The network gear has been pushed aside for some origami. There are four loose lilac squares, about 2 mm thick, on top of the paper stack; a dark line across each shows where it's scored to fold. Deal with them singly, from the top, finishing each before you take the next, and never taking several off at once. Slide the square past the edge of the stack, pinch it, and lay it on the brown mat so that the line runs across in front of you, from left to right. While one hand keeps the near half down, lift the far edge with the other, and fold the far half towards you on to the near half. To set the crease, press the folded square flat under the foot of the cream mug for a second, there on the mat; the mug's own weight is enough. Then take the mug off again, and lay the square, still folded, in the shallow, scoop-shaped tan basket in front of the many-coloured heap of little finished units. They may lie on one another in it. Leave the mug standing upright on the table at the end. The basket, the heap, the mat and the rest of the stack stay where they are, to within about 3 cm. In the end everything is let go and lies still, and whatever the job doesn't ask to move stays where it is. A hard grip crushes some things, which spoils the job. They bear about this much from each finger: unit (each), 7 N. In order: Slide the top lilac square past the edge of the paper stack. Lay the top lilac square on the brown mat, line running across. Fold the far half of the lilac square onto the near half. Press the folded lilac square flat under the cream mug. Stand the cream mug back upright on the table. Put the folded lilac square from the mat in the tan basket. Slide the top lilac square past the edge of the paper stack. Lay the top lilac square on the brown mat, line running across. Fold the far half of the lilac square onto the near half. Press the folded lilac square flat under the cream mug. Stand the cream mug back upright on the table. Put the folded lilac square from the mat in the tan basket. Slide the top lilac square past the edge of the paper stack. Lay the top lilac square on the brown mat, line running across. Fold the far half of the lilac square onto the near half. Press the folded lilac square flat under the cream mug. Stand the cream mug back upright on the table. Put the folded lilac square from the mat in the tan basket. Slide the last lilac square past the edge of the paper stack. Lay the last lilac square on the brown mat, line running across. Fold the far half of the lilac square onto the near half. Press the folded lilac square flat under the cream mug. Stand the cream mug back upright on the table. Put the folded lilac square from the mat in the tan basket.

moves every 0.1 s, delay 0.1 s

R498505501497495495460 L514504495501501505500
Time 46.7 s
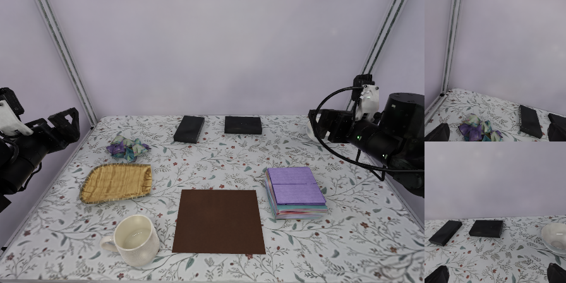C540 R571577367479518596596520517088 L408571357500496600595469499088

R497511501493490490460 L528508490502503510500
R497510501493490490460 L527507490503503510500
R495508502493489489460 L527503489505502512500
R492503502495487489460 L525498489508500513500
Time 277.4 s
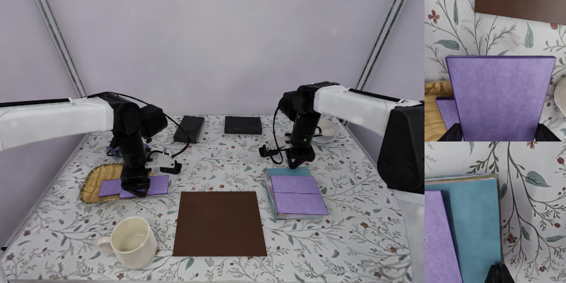C540 R562629368499600500507500600000 L448624347498600502515502401064

L474478525509500494500
L475482525509501495500
L470485528509500495500
L475483526509500495500
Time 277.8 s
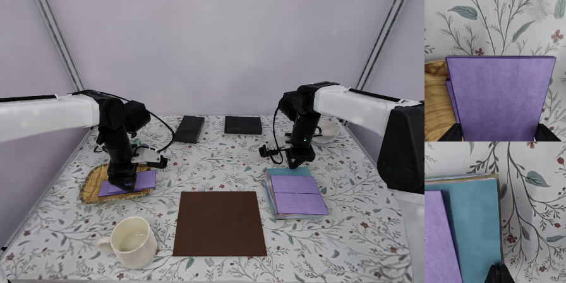C540 R562629368499600500507500600000 L438625352499600502517502401064

L476488526509500495500
L478493526509501496500
L474500528509500496500
L480497525509500496500
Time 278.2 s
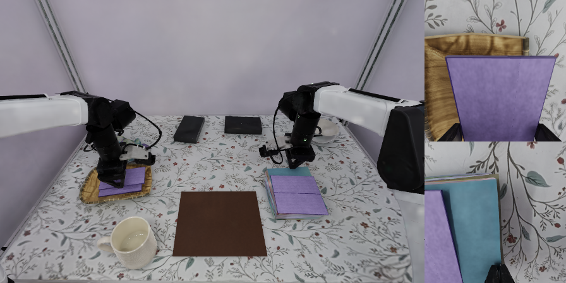C540 R562629368499600500507500600000 L429628358500600504519504402064

L487508519503501498500
L494518513498502500500
L498518510497502500500
L500513508497501500500
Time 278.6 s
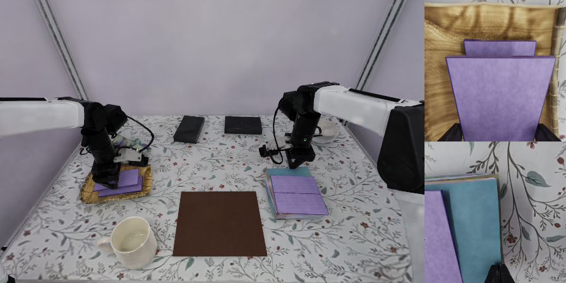C540 R562629368499600500507500600000 L423635360498600500520501402064

L501504510500500499500
L502495512503500498500
L502491512504500498500
L502491512504500498514
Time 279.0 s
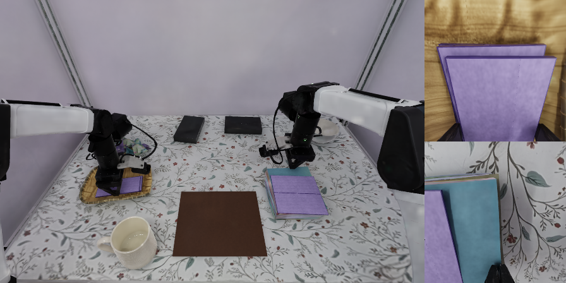C540 R562629368499600500507500600000 L422641359497600495519496402064

L502491512504500498513
L502490512504500497509
L502490511504500498500
L502488510504500498500
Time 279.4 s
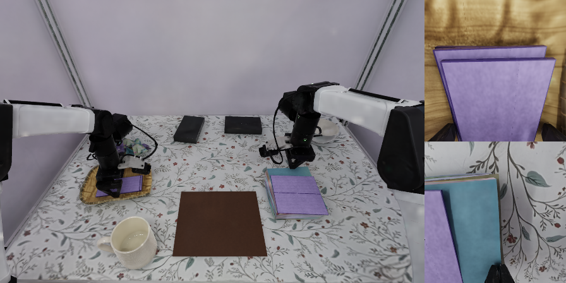C540 R562629368499600500507500600000 L422641360497600495519496402077

L502489509504500498500
L503479508507500497500
L502470506509500496500
L504454507513500495500
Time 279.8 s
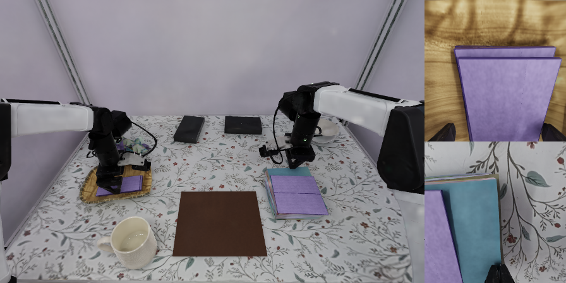C540 R562629368499600500507500600000 L423640362498600498519498402077

L505440509518500493500
L504450507515500494500
L503467504510500496500
L502486500503500498500
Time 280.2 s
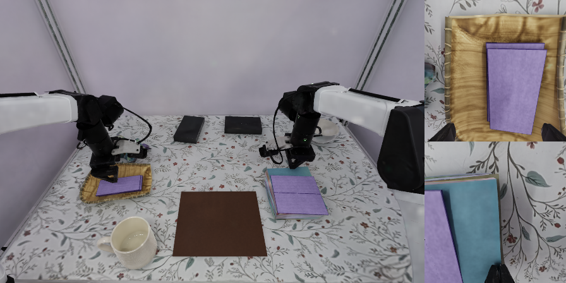C540 R562629368499600500507500600000 L423627365502599512519511402077

L501495498
L501495498
L501495498
L501495499
L501495499
L501495500
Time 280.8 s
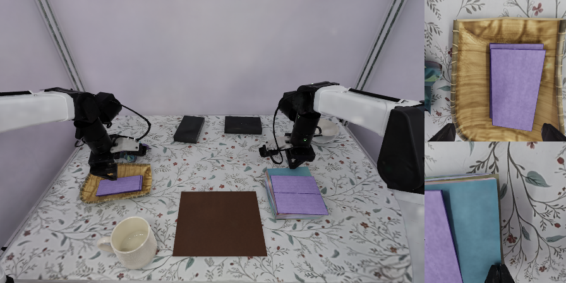C540 R562629368499600500507500600000 L423625365503599513519512403077

L501496499
L500497499
L500497500
L500497500
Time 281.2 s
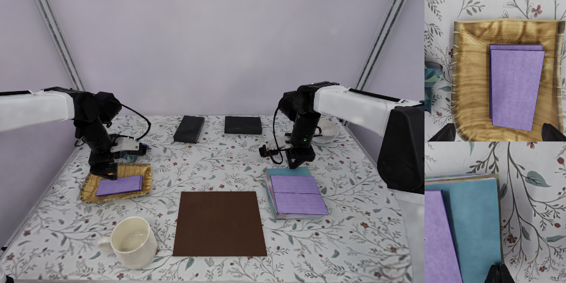C540 R562629368499600500507500600000 L424625365503599513519512403077

L500498500
hold
hold
hold
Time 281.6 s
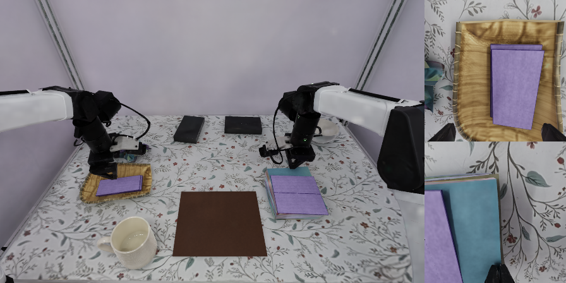C540 R562629368499600500507500600000 L424624365503599514519513403077

hold
R500500500500500500540 L513496494504502499484
R500500500500500500540 L527491489508504497484
R500500500500500500540 L528491487509504497490
R500500500500500500540 L536492485511505497500
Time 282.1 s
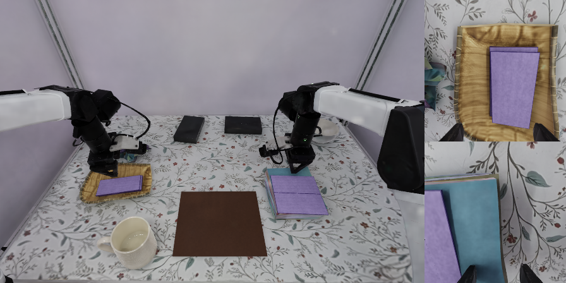C540 R562629368499600500507500600039 L426622363505598517517516403062

R500500500500500500538 L538495487512504497500
R500500500500500500521 L541498486513504497500
L532499491511503498500
L532498494512502497500
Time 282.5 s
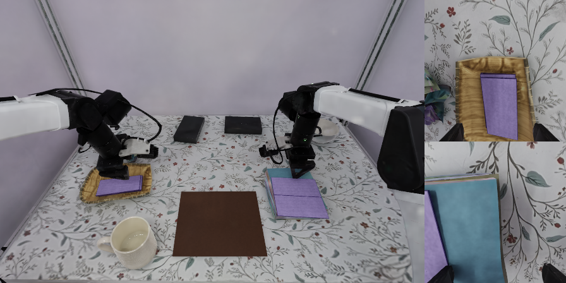C540 R562629368499600500507500600079 L438618357510596526510525404061

L534498496513501497500
L539500492515502497500
L535501493513502497500
L536500494514502497500
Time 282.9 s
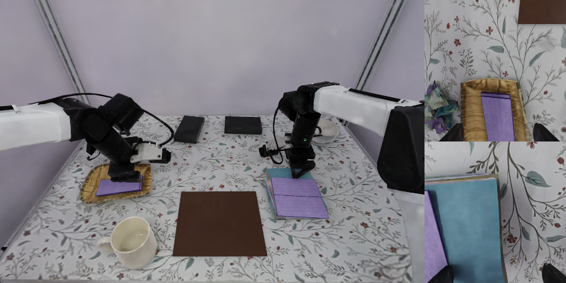C540 R562629368499600500507500600079 L449616353515593535505534406061

L536500498515501496500
L541501496516501496500
L536502496514501496500
L536500497514501495500
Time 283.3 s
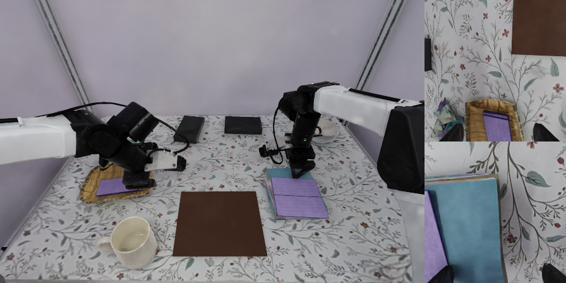C540 R562629368499600500507500600079 L461615349520588543501544410061

L537500498515501495500
L543500495517502495500
L537502496514501496500
L537504496514501496500
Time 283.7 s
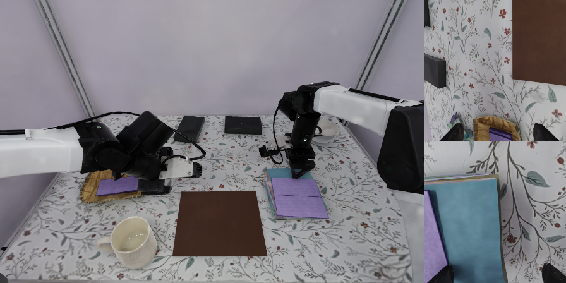C540 R562629368499600500507500600079 L472613346526581552497554416061

L537508498514500496500
L543512495516501496500
L537514495513501497500
L537514494513501496500
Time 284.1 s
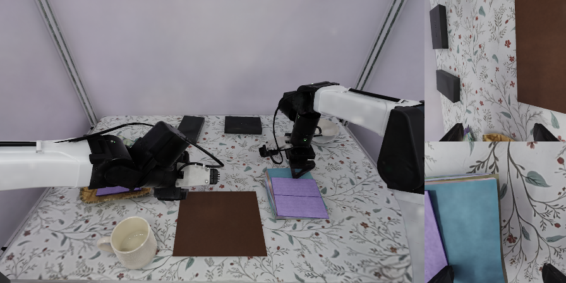C540 R562629368499600500507500600079 L484611343533574559495564423061

L537512495514500496500
L542512492516501495500
L536513492514501496500
L537512491515502496500
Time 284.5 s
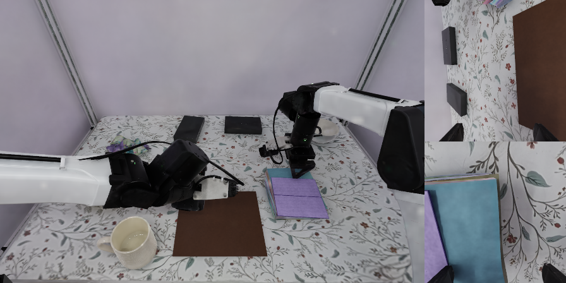C540 R562629368499600500507500600079 L495613339538566565494572430061

L537510492516501495500
L542512488518502495500
L535512489515502496500
L537508488515502495500
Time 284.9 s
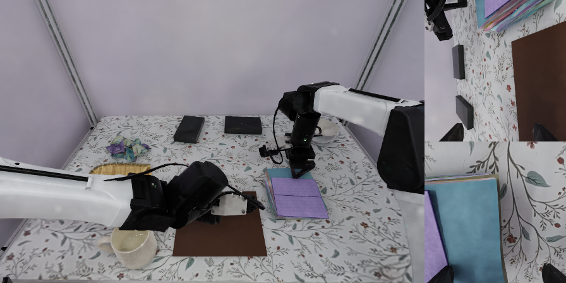C540 R562629368499600500507500600079 L506616335543558569492579439061

L537504489516502493500
L543505486518502492500
L538504487515502493500
L539501486515502492500
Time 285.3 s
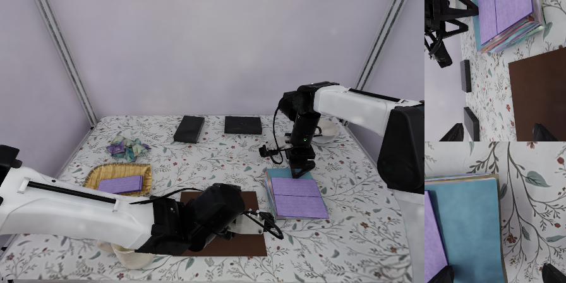C540 R562629368499600500507500600079 L516619330548549572490585449061

L540497487516502491500
L544498485517502490500
L537502485515502492500
L531503485513501493500
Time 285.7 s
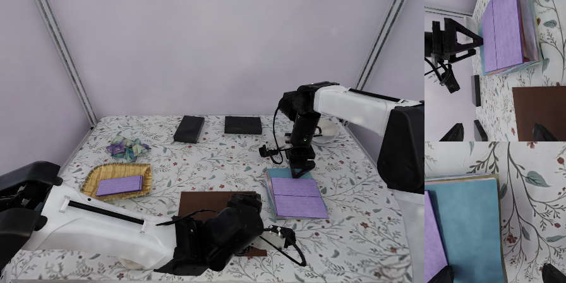C540 R562629368499600500507500600079 L527620325555539574490591460061

L525500490512500492500
L524497492511500492500
L521500492510500493500
L517502491508499494500
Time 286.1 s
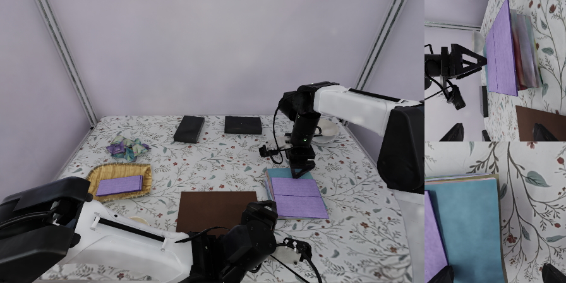C540 R562629368499600500507500600079 L535621322559530575491595469061

L514503492507499494500
L512503493506499495500
L510504494506499495500
L510505494506498495500
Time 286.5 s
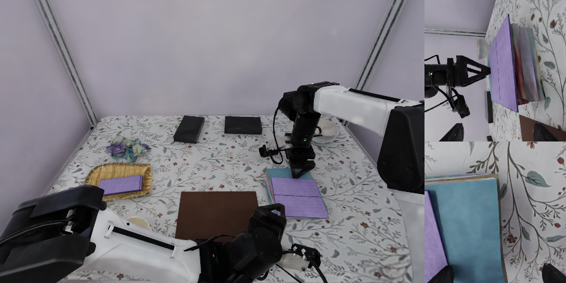C540 R562629368499600500507500600079 L539621320561525575492596474061

L510505493505498495500
L508506493504498496500
L505505495503498496500
L503504497503498496500
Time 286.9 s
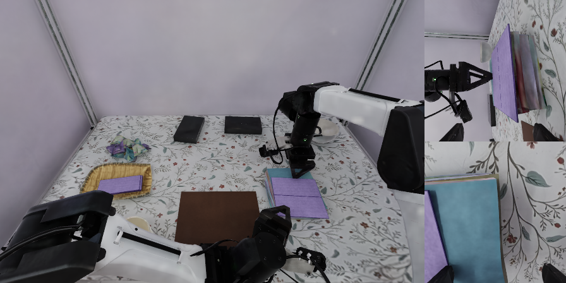C540 R562629368499600500507500600079 L542621319562523575493597477061

L501505498502497496500
L501506498502497497500
L501507498502497497500
L501506498502498497500
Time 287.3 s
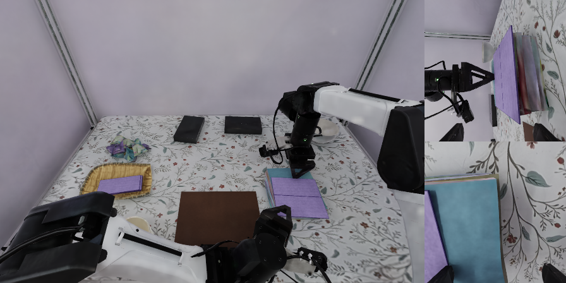C540 R562629368499600500507500600079 L542621319562521576494597478061

L500503498
L500497499
L500496500
hold
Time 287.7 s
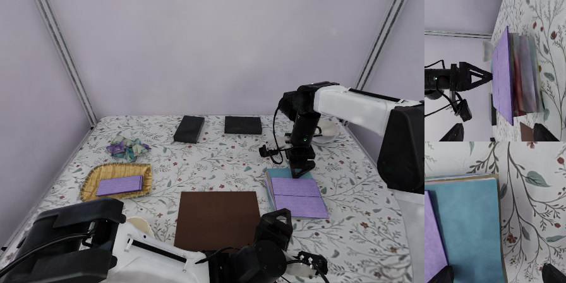C540 R562629368499600500507500600079 L542623318561518577497598479061

hold
hold
L499502500
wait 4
R500490501 L506507505
R500479502 L512513510499502501500
R500470503 L516515513
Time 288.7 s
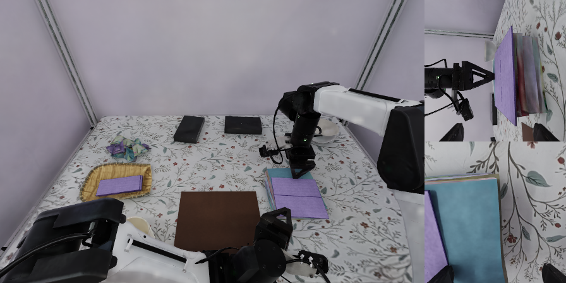C540 R562628368499600500507500600079 L543622319561517577498598480061

R500468504 L516515513
R502475500 L513511515
R503484497496500499500 L510506515
R503494495495500499500 L511503515
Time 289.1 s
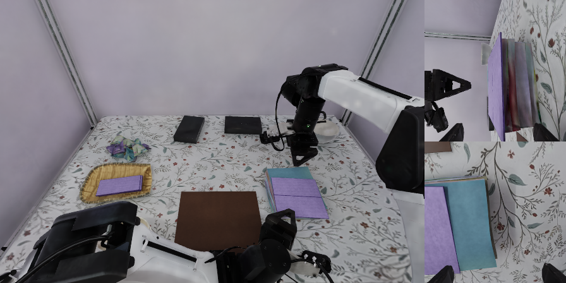C540 R561618371498600504507496600079 L547626321562518577497598479061

R503499495496500499500 L510504514
R503502496497500499500 L509505514
R502503499 L507506514
R502503500 L507506514
